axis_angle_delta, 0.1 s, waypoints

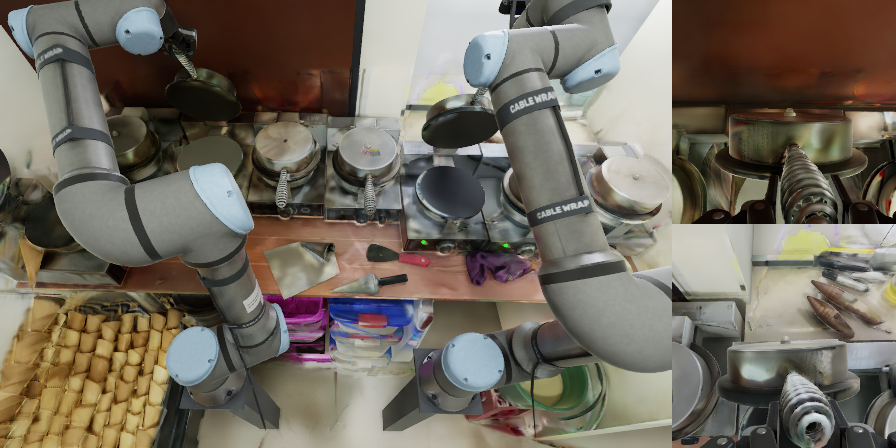R 542 -352 531, 45 0 -89, 0 -100 0, 36. L 668 403 502, 46 0 -89, 0 -100 0, 37. Camera -200 3 1018, 57 0 -82, 2 -100 2

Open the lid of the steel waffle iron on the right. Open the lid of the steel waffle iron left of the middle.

right position: 3.1 0.0 0.8; rotation: -0.10 0.99 0.14 1.8; gripper: 2.5
left position: 3.0 -0.2 0.5; rotation: -0.02 1.00 0.05 2.5; gripper: 2.6
